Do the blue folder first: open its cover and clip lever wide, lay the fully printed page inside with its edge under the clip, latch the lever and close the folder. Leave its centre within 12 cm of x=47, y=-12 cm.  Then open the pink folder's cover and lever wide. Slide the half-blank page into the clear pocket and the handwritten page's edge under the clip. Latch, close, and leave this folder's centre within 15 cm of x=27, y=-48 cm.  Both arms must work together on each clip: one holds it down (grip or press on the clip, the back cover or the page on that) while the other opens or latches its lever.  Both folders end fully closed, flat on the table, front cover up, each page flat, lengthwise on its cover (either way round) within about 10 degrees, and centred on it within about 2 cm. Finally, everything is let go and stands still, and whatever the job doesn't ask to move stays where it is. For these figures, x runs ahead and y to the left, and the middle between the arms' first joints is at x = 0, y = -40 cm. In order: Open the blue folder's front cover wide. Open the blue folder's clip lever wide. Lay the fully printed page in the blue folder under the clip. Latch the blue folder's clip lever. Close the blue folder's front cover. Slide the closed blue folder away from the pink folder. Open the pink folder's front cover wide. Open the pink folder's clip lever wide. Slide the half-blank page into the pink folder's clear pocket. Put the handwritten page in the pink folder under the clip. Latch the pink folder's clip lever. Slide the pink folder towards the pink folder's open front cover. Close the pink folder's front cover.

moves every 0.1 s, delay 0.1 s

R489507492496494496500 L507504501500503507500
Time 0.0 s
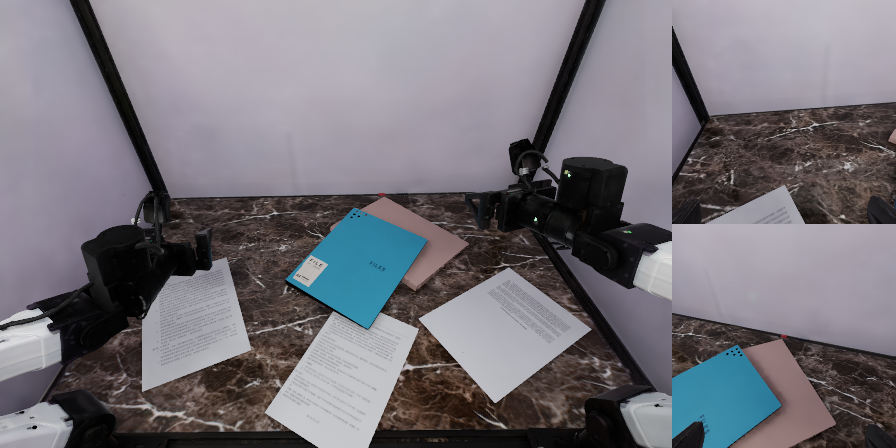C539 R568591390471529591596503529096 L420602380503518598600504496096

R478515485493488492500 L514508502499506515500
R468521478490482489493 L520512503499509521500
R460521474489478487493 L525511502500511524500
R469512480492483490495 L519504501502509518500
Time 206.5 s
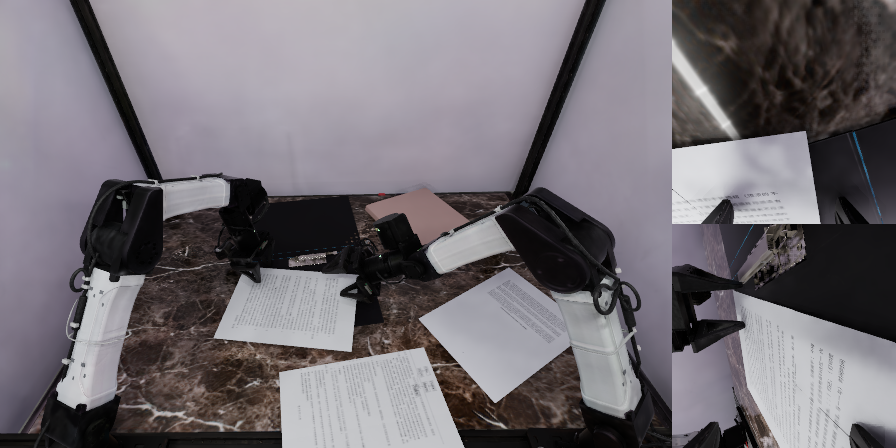C539 R490650386416552513551585488078 L446658401521597492530501595059

R518505529501505496500 L500533470486502504500
R518505528501505496500 L500533470486502504500
R518505526501505496500 L500533470486502504500
R518505526502505496500 L500533470486501504500
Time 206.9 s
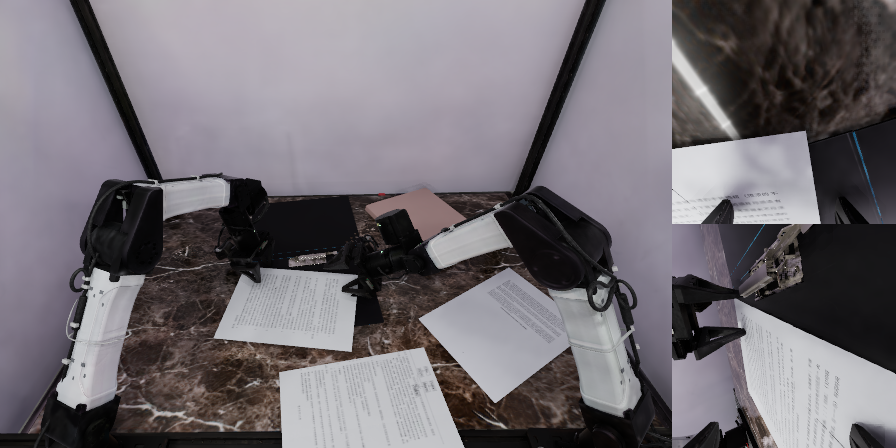C539 R491650389415552512551585488078 L446658401522597492530501595059

R518505527502505496500 L500533470486501504500
R518505527502505496500 L500533470486502504500
R518505525502506496500 L500533470486502504500
R517505523502506495500 L500533470486502504500
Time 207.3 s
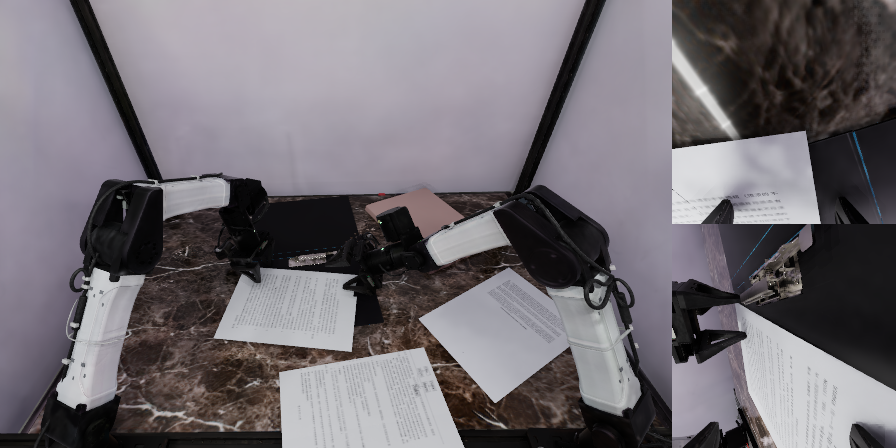C539 R492650391415552512551585488078 L446658401522597492530501595059

R516505520502506495500 L500533470486502504500
R516505520501506495500 L500533470486501504500
R516505520501506496500 L500533470486501504500
R516505520501506496500 L500533470486501504500
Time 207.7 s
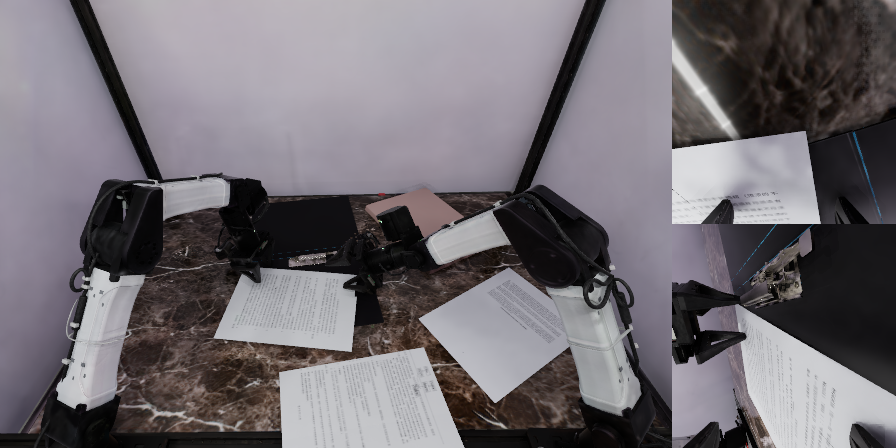C539 R492650391415552512551585488078 L446658401522597492530501595059

R516505520501506496500 L500533470485502504500
R515505519501506496500 L500533470486502504500
R512504515501505496500 L500533470486502504500
R509504511501504497500 L500533470486501504500
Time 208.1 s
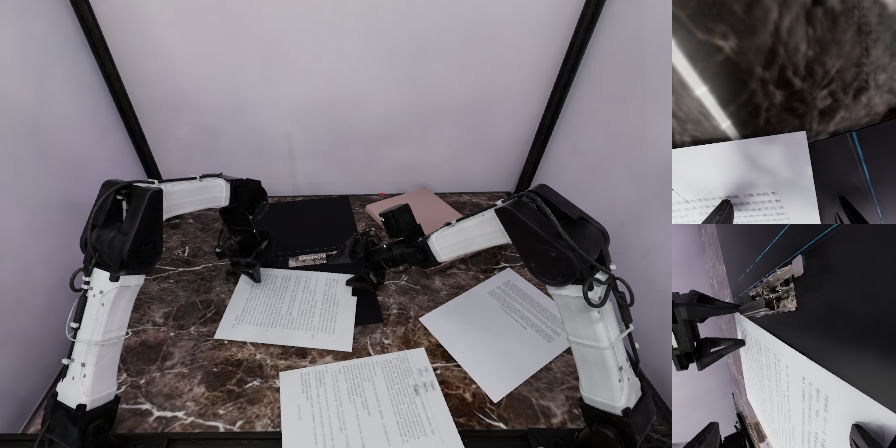C539 R494650394416553514551585488078 L446658401522597492530501595059

R507504508500503497500 L499533470486501504500
R507504507500502497500 L499533470486502504500
R507504507500503498500 L500533470486502504500
R507504507501503498500 L500533470485502504500
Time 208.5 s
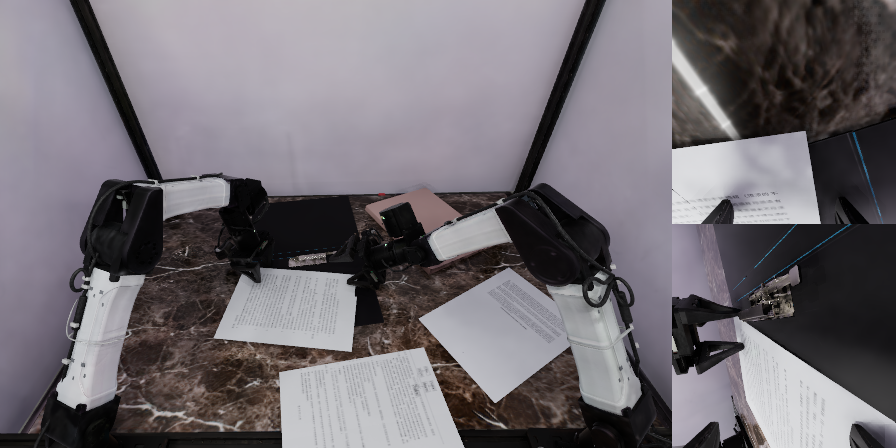C539 R494650394417553514552585488078 L446658401522597492530501595059

R507504507501503498500 L499533470485501504500
R507504507501503498500 L499533470486501504500
R505495505501503498500 L500533470486501504500
R503485504501503498500 L500533470486502504500
R502476502500503498500 L499533470485502504500
R500467501501503498500 L499533470485502504500
R501465497501505492496 L500533470486501504500
